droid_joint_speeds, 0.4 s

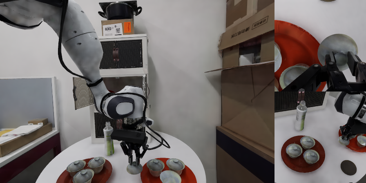R joints 1 24 -19 -132 17 153 -34, 491 -167 106, -1 1 -100, -4 100 1, 26. Camera 25 -382 459, 92 37 -6, 37 -93 -4

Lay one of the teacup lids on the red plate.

[-0.10, 0.25, 0.19, 0.02, 0.15, 0.24, -0.06, 1.00]
